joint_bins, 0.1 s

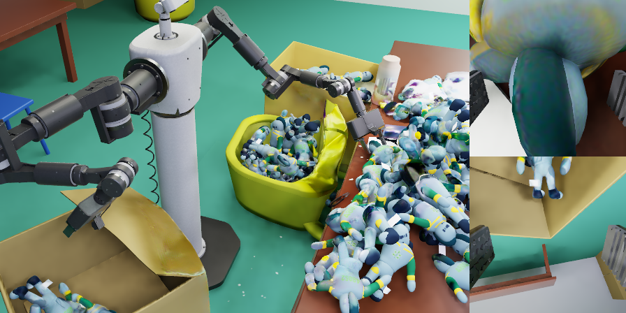R joints 10 -14 -4 -112 87 135 13, 55 -727 830, -61 -12 -78, -5 -98 18, 73. L joints -136 -87 131 -66 -25 63 8, 805 225 678, 54 -29 -79, -65 -74 -18, 80. Camera 824 -1538 1767, -28 78 -56, 94 34 0

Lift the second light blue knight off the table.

128 128 128 128 128 128 128 231 127 127 128 130 127 128 128 234
